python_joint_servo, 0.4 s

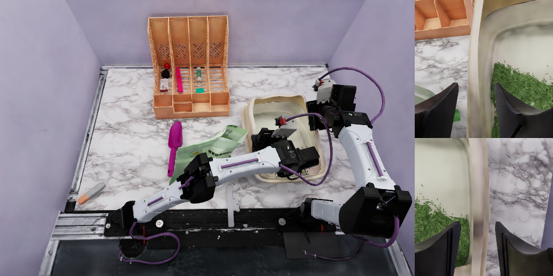R joints -7 69 59 -36 0 -17, 318 -353 176, 67 -9 -74, 10 -97 20, 45. L joints -78 144 143 -78 -72 -66, 264 -143 162, 94 17 -30, 10 -97 -23, 43. Camera -176 61 928, 50 -2 -87, -2 -100 1
right.servo_j([-0.118, 1.204, 1.032, -0.635, 0.007, -0.305])
right.gripper.move(0.045)
left.servo_j([-1.355, 2.521, 2.489, -1.366, -1.258, -1.150])
left.gripper.move(0.043)

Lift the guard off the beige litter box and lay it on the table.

right.servo_j([-0.134, 1.225, 0.981, -0.566, -0.006, -0.315])
left.servo_j([-1.345, 2.468, 2.373, -1.264, -1.249, -1.118])
